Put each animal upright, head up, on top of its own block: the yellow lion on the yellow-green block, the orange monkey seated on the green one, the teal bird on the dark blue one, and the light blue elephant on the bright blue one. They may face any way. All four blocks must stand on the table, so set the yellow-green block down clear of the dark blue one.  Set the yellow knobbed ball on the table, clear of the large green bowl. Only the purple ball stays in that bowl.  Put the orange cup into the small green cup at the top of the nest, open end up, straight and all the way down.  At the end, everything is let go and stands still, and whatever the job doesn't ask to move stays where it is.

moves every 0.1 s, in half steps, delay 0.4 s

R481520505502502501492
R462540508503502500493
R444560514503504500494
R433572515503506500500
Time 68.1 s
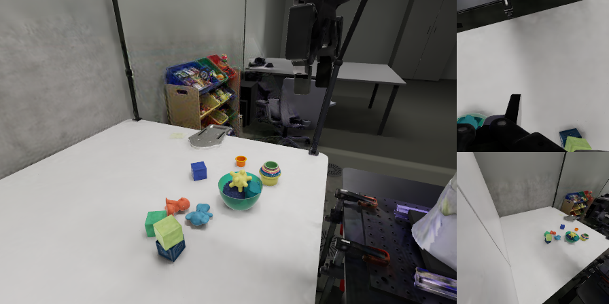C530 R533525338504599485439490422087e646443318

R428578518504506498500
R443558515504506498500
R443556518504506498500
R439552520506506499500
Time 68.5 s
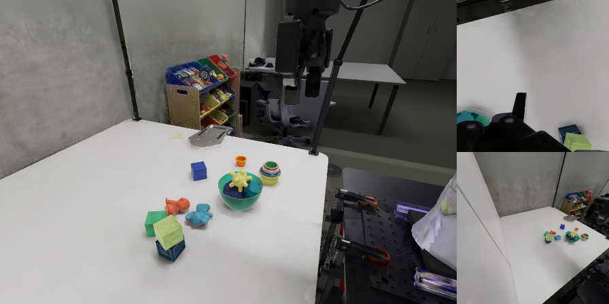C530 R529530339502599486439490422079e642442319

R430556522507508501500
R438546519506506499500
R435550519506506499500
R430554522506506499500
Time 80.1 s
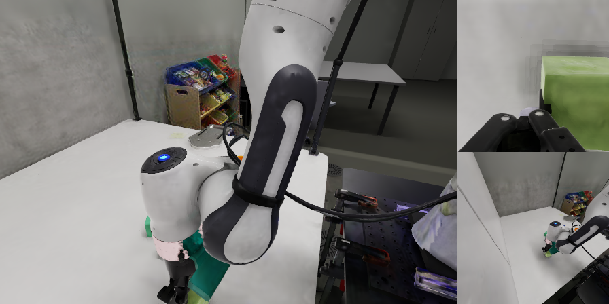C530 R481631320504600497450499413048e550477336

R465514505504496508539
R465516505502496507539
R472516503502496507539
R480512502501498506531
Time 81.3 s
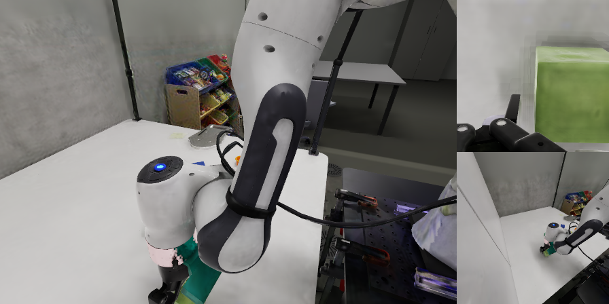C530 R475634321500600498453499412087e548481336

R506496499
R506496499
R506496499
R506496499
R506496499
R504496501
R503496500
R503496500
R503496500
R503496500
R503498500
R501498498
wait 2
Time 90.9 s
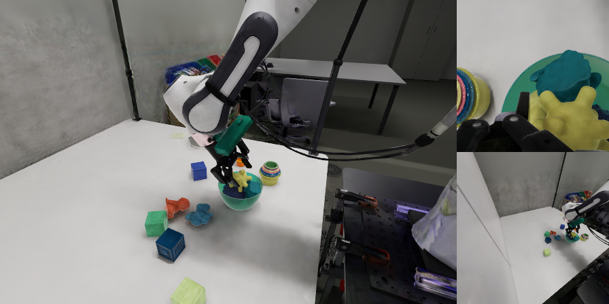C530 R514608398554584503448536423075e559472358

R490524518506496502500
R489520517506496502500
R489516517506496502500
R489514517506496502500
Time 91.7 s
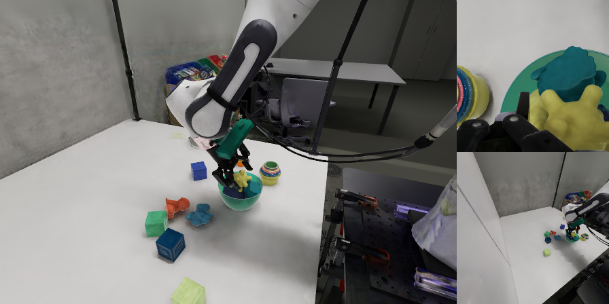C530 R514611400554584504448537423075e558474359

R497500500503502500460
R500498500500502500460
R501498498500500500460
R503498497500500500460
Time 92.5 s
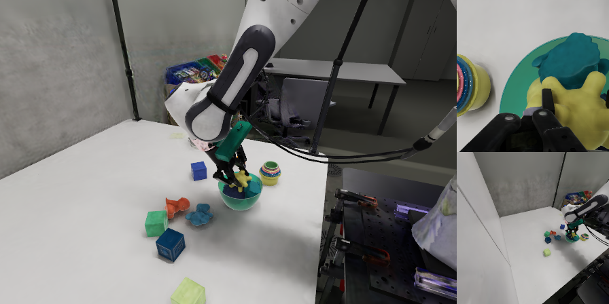C530 R513613402553585506449538423044e557475359

R503498497
R503498497
R503498497
R503498497
R503498497
R503498497
R503498497
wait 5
R504474498
R507450498
R507422495
R508400494
R518396468493500496490
R529402443485500496490
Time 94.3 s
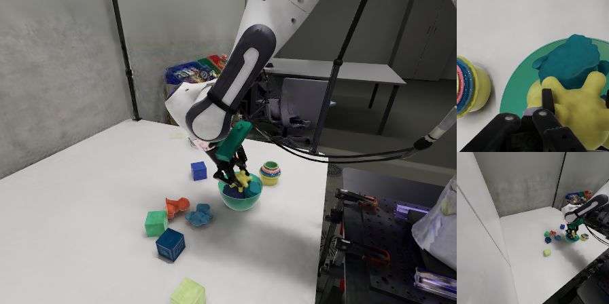C530 R513612401553585506449538423044e558474359

R538450423481498495490
R541494412477498497490
R543526411475498495490
R529530436480500496490
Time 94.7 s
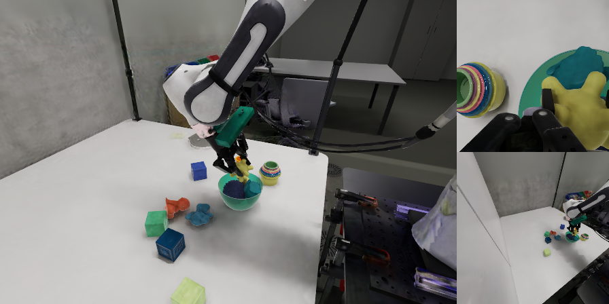C530 R514600400553584506448538423044e562468357

R523538441480500499490
R517544442480500499490
R519554433477500499490
R509544448482500500490
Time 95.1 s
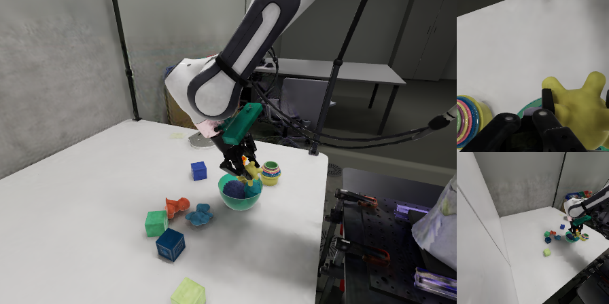C530 R520597388556583501450535421044e566462354

R509552448482500500490
R510558444480500499490
R514566433477500499490
R507554451482500500490
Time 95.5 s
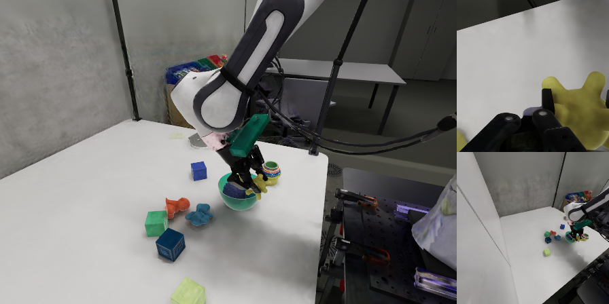C530 R525603379558581495451531419044e566463354

R504562454483502502490
R503564459483502502490
R503568459483502502490
R497554469486502501490
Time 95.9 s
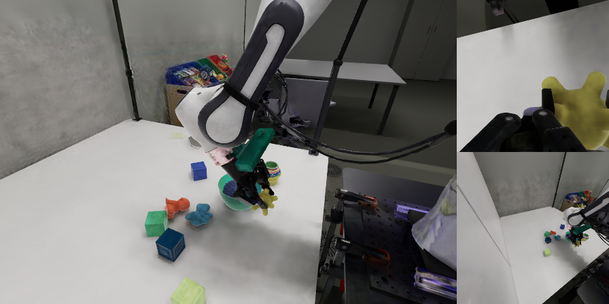C530 R529609371560580491452526417044e564465354

R493554481489502501490
R488550490490502502490
R485548493490502502490
R481542495490502502490
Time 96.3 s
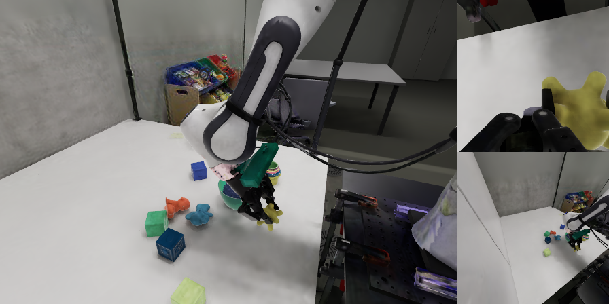C530 R532617365560579487452523416044e561468355

R478538498490502502490
R477536499492502504490
R476536501492502504490
R476532501493502502490
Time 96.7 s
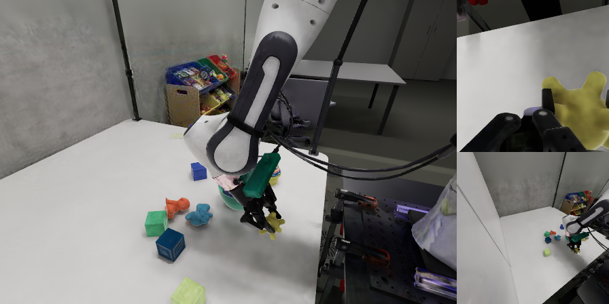C530 R533622363561578486452522415044e559471356

R477534502493502502490
R477534502493502502490
R477534502493502502490
R479528503493502502490
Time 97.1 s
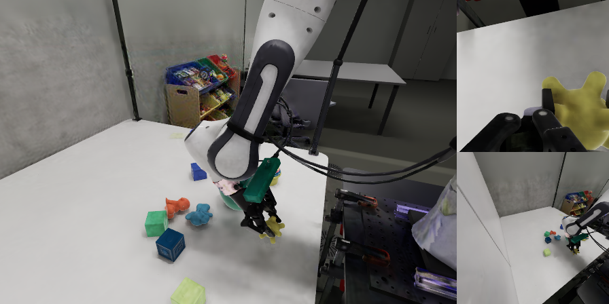C530 R533625362560578486452522415044e557473356

R479524503493502502490
R479520503493502502490
R479518503493502502490
R479516503493500502539
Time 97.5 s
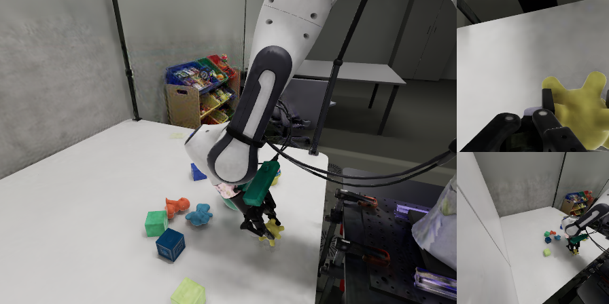C530 R533628362560578485452521415044e556475357

R479516503493500502539
R483514504494502501539
R491512505497502500531
R496506505498500499522
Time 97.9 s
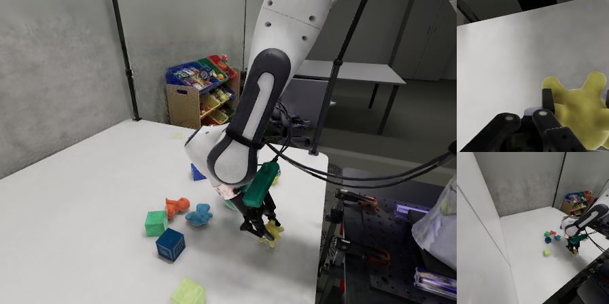C530 R533629362560578485452521415044e556476357

R500500503498500499513
R503496500
R504494498
R504492498
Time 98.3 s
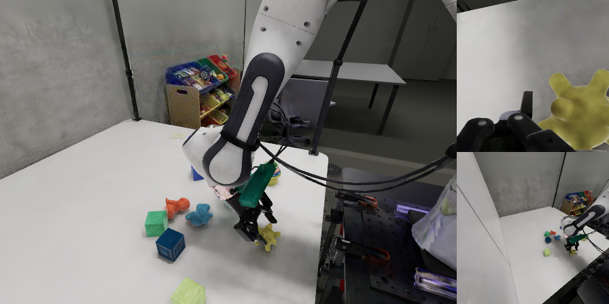C530 R530631363559579483451519415075e555478357

R503494500
R503494500
R501494498
R501494498
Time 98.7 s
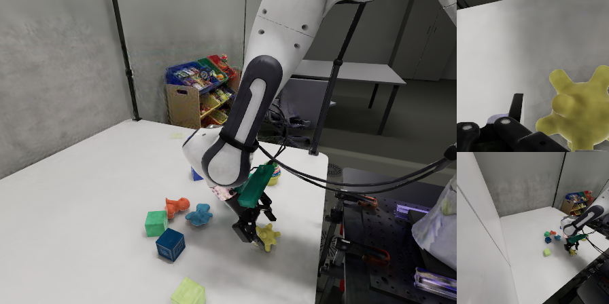C530 R530631363559578483451518415083e554479358

R500494500
R500494500
R500496500
R501496498
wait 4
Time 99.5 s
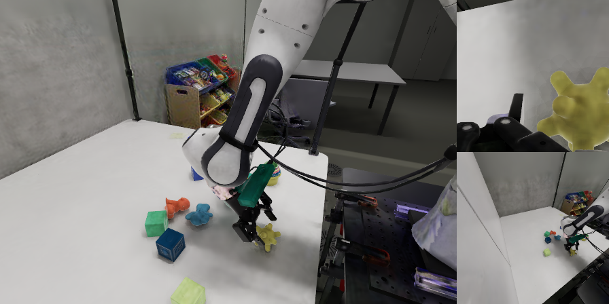C530 R530631363560578483451518415083e554479358

hold
hold
hold
hold
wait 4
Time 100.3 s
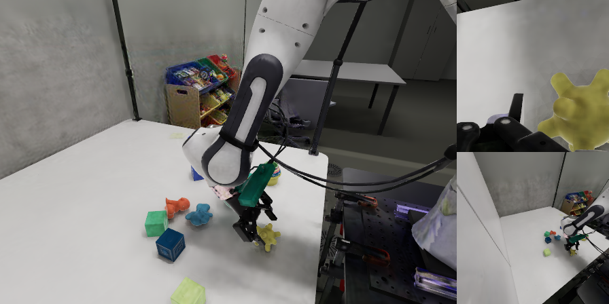C530 R531631363560578482451518415083e555478358

hold
R492478501
R483454502
R478428523502502504493
R476408542502504507493
R481416567504506511495
R490432585503508513500
R499448595501508514500
R505472569500506510500
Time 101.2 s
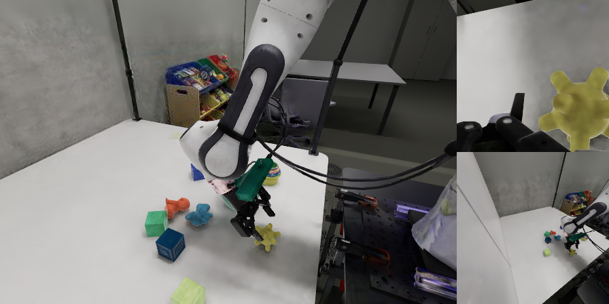C530 R528625364559579483451519415079e557475357

R502482569501504511500
R497488573503504513500
R491488586504506517500
R492490569504504514500
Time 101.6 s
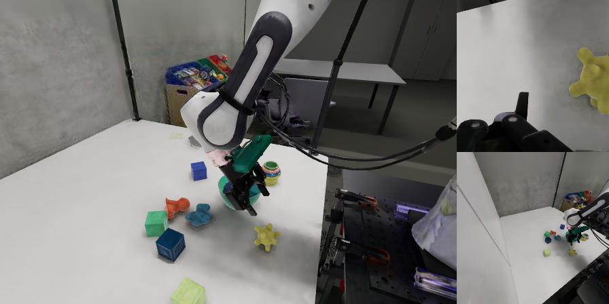C530 R525613377552584483445517418076e563468358

R492490576504504514500
R489490582506504515500
R485490594506506518500
R486492577504504514500
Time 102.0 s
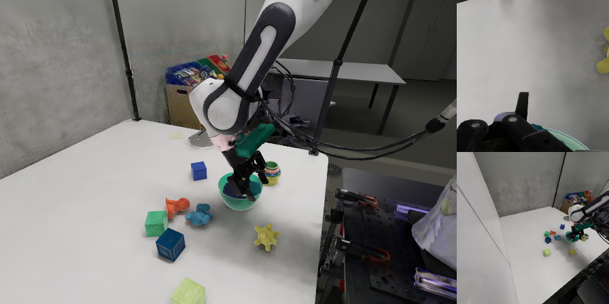C530 R525611385547586483442516420076e566466360

R486492582504504514500
R483492587504504514500
R479492597506506518500
R482496578504504514500
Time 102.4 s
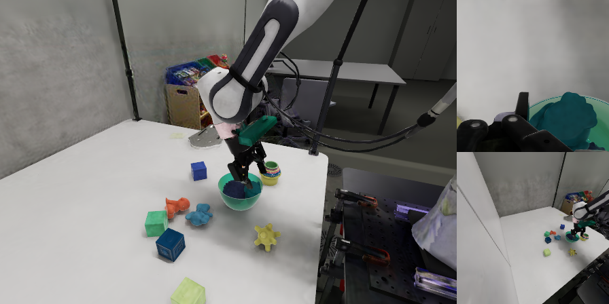C530 R524609396541590484438514422076e569464363

R482494584504504514500
R481494588506504515500
R480494600507506516500
R484498583505504512500
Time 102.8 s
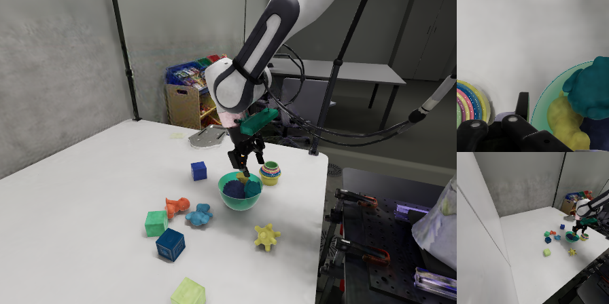C530 R523607407534593485435512425076e571464365

R484500585505504512500
R480502590504504514500
R477502603507504516500
R481508586505504512500
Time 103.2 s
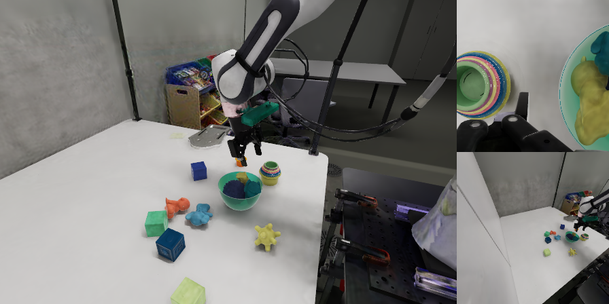C530 R521604418527595487431510428076e573464368

R482514591505504512500
R481520596505504512500
R478522609509504515500
R480524590507502511500
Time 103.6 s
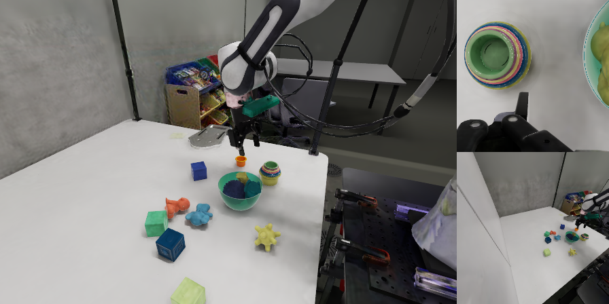C530 R520601429520597489428507431076e575464371

R482530594507504511500
R479536597508504512500
R478542609509504515500
R481540588507502511500
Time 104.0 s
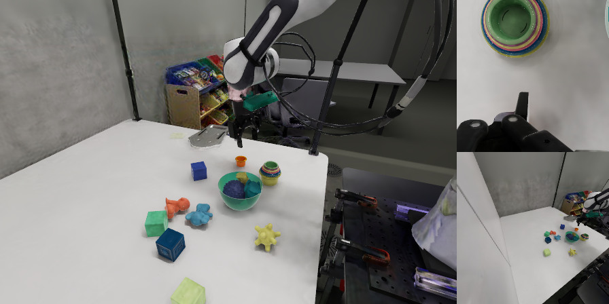C530 R519600440513599492426505433076e576466374

R482558584505502509500
R481572580505502509500
R479582579507502511500
R482578568506502508500
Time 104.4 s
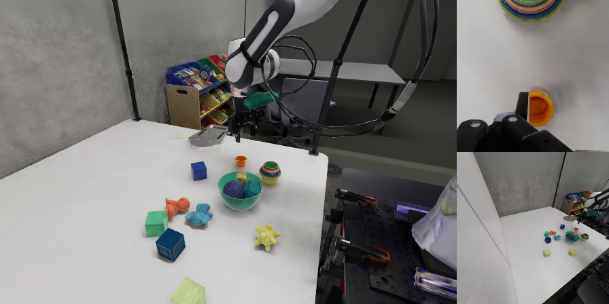C530 R518602452507600496423503436076e576470378

R485576555503500505500
R486570543
R485564534
R486558530
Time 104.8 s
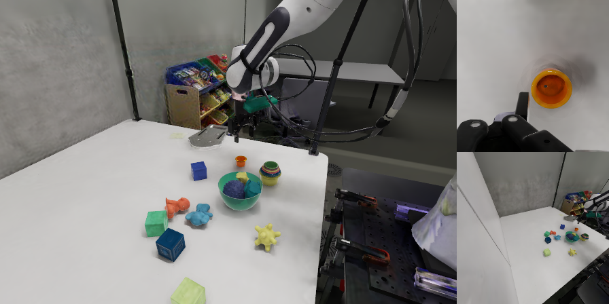C530 R517608460503600498421501438076e575475383

R488554527502498504500
R490548525
R491544524
R492542522
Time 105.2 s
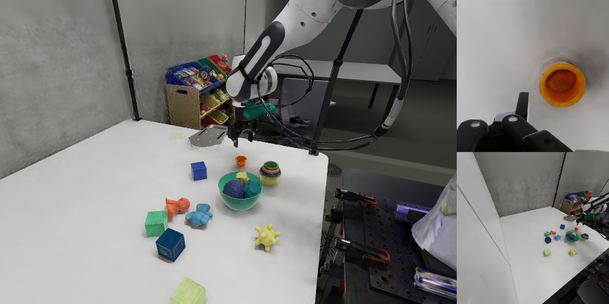C530 R516615464502600499421501439076e573481386

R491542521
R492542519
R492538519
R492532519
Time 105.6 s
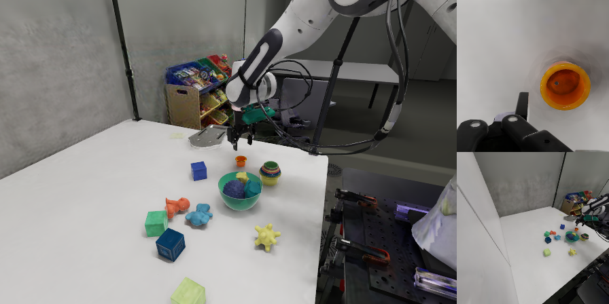C530 R516619465502600500420501440076e572484387

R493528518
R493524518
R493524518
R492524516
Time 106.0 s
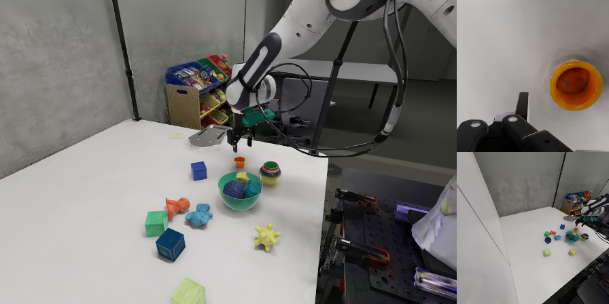C530 R516621465502600500420501440076e572486388

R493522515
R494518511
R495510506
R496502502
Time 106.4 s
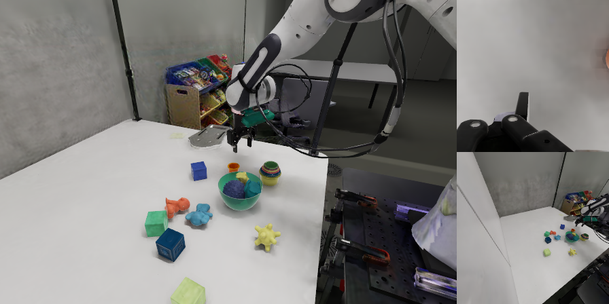C530 R516622466501600500421501439076e572487388

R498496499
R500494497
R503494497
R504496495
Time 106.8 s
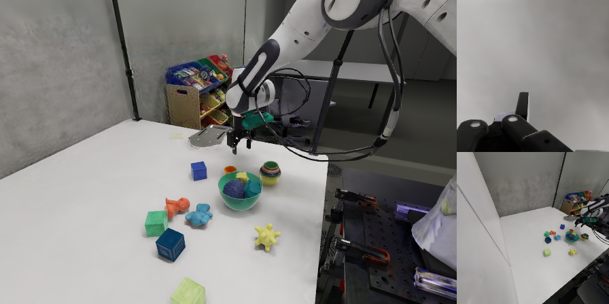C530 R515625467500600500421500439076e572490390

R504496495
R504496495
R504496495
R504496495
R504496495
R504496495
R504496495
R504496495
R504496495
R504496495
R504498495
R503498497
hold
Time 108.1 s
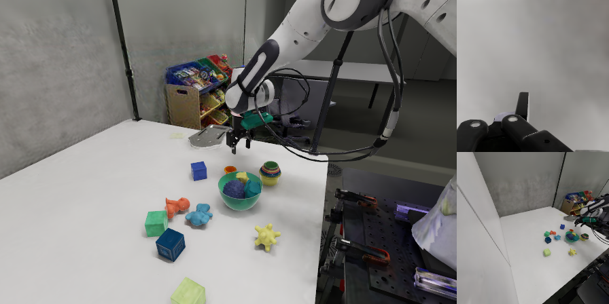C530 R514625468500600500421500439076e572490390

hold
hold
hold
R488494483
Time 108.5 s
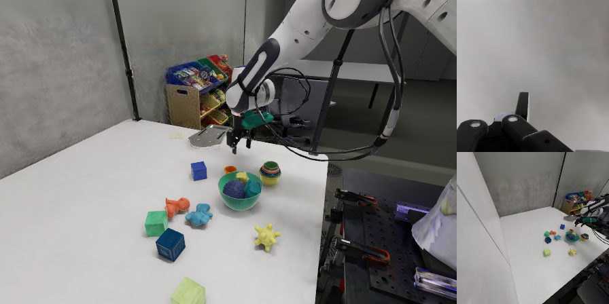C530 R515624467500600500421500439076e572490390

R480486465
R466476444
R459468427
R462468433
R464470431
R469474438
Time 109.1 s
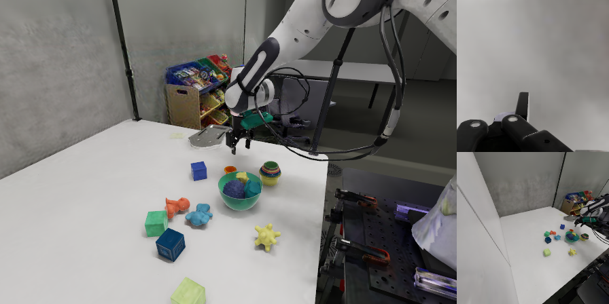C530 R513623463500600499422500437076e571488388

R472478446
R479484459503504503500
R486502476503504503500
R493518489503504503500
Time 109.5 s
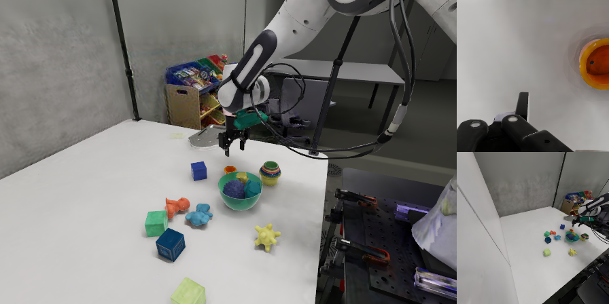C530 R507619454501600498422500437076e569483383

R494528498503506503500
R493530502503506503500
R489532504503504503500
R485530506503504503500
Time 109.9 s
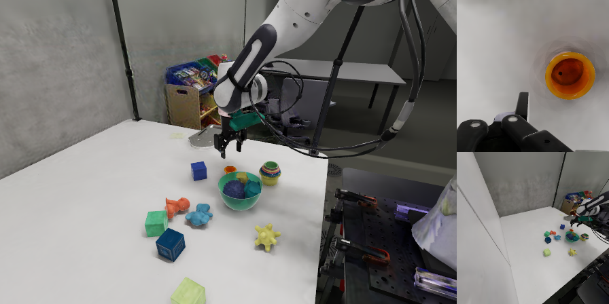C530 R504617446501600498423500437076e568480380

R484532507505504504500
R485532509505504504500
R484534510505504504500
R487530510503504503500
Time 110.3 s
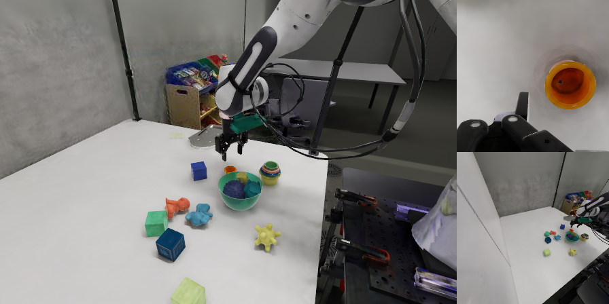C530 R505619445501600498422500437076e568480380

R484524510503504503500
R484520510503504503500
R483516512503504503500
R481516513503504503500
